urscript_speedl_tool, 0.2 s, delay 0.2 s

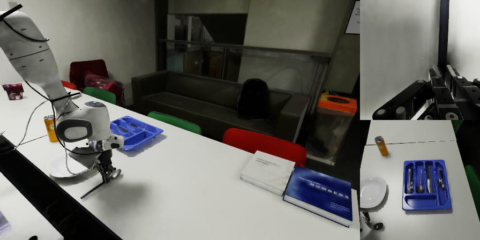R -296 607 681, 0 100 -2, -82 1 58, 12. Camera 626, 1 42 91, 100 -3 0

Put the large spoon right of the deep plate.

speedl(in_tool([0.010, 0.002, -0.005, 0.06, 0.10, 0.04]), a=5)
rq_move(160)
